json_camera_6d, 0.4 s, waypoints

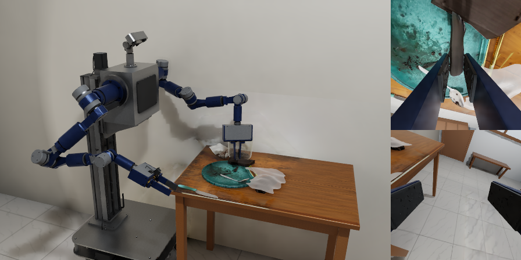R -103 249 1512, 87 46 -16, -21 7 -97, 86. L 222 141 1919, 0 99 16, 99 -2 10, 18. Camera 875, 0 -94 -34
{"right": {"position": [-0.103, 0.249, 1.512], "rotation": [0.441, -0.882, -0.164, -0.213, 0.075, -0.974], "gripper": 0.086}, "left": {"position": [0.222, 0.141, 1.919], "rotation": [-0.104, -0.161, 0.982, 0.995, -0.020, 0.102], "gripper": 0.018}}

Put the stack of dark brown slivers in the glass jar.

{"right": {"position": [-0.103, 0.249, 1.512], "rotation": [0.441, -0.883, -0.162, -0.213, 0.073, -0.974], "gripper": 0.086}, "left": {"position": [0.238, 0.007, 1.941], "rotation": [0.021, -0.265, 0.964, 1.000, 0.006, -0.020], "gripper": 0.016}}
